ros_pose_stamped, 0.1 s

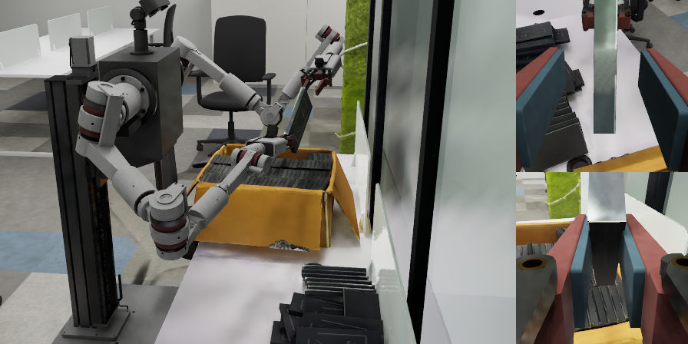R 430 -27 408, 34 93 -11, 94 -34 6, 13. L 489 152 512, -29 -89 -35, -94 33 -7, 38. Camera 519 -1712 919, -10 93 -34, 99 10 0
right_pose: {position: {x: 0.4297, y: -0.0267, z: 0.4078}, orientation: {x: -0.598, y: -0.446, z: -0.558, w: 0.364}}
right_gripper: {position: 0.0129}
left_pose: {position: {x: 0.4889, y: 0.1517, z: 0.5121}, orientation: {x: 0.457, y: -0.683, z: 0.353, w: 0.447}}
left_gripper: {position: 0.0382}

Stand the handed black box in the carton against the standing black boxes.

right_pose: {position: {x: 0.4304, y: -0.0228, z: 0.4120}, orientation: {x: -0.596, y: -0.446, z: -0.560, w: 0.364}}
right_gripper: {position: 0.0068}
left_gripper: {position: 0.0325}
